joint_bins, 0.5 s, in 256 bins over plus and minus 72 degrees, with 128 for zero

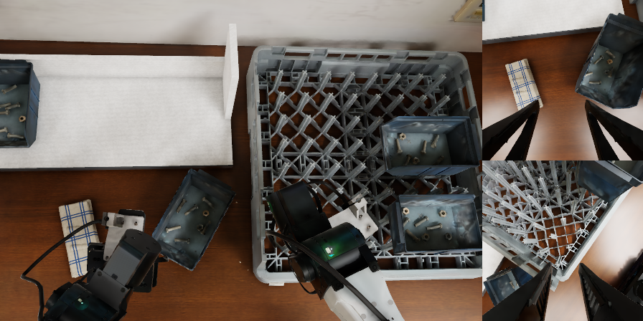R joints 22 82 68 -70 23 79, 269 -211 183, 25 -32 -91, -84 -54 -4, 40. L joints -34 75 42 -31 -16 -25, 269 119 111, 50 -3 -86, -8 -100 -2, 66. Camera 150 9 953, 32 -11 -94, -4 -99 10

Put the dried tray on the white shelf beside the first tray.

75 128 137 127 126 112 114 104 136 133 135 126 136 124
